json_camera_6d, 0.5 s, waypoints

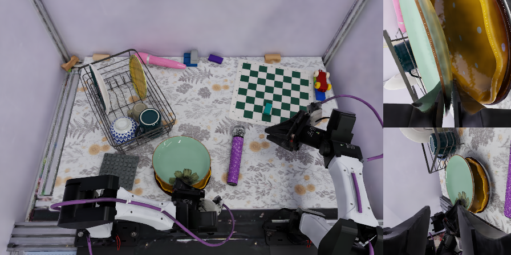R 244 15 872, -74 -33 59, 34 57 74, 36. L -40 184 943, 10 -48 87, -9 87 49, 7. Camera 979, 1 -50 -87
{"right": {"position": [0.244, 0.015, 0.872], "rotation": [0.585, -0.749, 0.311, 0.340, 0.574, 0.745], "gripper": 0.036}, "left": {"position": [-0.040, 0.184, 0.943], "rotation": [0.991, 0.125, -0.042, -0.089, 0.870, 0.486], "gripper": 0.007}}

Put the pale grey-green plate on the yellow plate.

{"right": {"position": [0.244, 0.016, 0.872], "rotation": [0.573, -0.757, 0.314, 0.345, 0.570, 0.746], "gripper": 0.036}, "left": {"position": [-0.043, 0.195, 0.962], "rotation": [0.992, 0.112, -0.063, -0.066, 0.867, 0.495], "gripper": 0.000}}
